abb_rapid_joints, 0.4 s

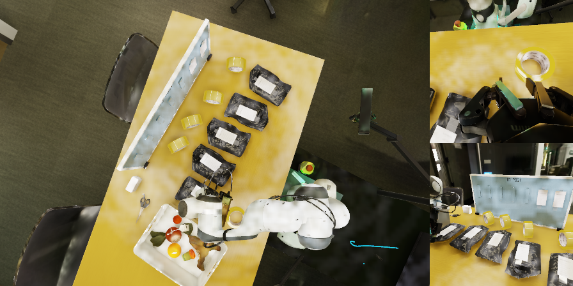R joints 15 11 12 -114 1 90 19, 364 204 90, -56 -19 -81, -17 98 -11, 56. Camera 529 31 1432, 3 -6 -100, -89 -46 0
MoveAbsJ [14.8,11.5,12.3,-114.1,1.2,89.7,19.2], vmax, fine, tool0;
g_MoveTo 55.9;

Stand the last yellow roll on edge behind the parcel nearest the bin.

MoveAbsJ [14.4,15.4,13.2,-110.3,4.9,84.3,15.0], vmax, fine, tool0;
g_MoveTo 61.6;
